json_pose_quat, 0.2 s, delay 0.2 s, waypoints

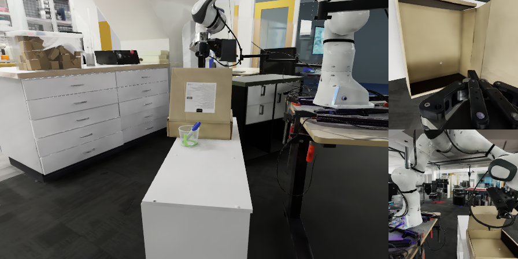R 580 -76 272, -5 51 -86, -7 86 51, 0. Camera 366 1119 388, 19 -93 -31, -98 -20 0
{"arm": {"position": [0.580, -0.076, 0.272], "rotation": [0.016, 0.043, -0.963, -0.266], "gripper": 0.000}}

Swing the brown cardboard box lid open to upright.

{"arm": {"position": [0.550, 0.007, 0.321], "rotation": [0.005, 0.032, -0.998, -0.054]}}
